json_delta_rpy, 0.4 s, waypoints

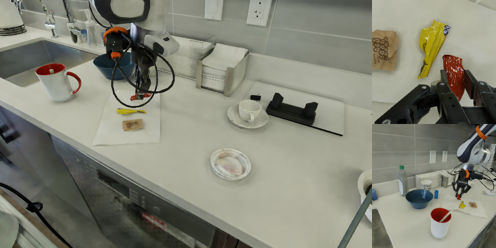R 490 0 52, -8 25 -97, 67 73 13, 28. Camera 66 -427 399, 67 40 -63, 51 -86 0

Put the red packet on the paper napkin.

{"arm": {"position": {"x": 14.1, "y": 30.2, "z": -12.5}, "rotation": {"roll": 0.1, "pitch": -0.3, "yaw": 4.2}, "grip": 0.00}}
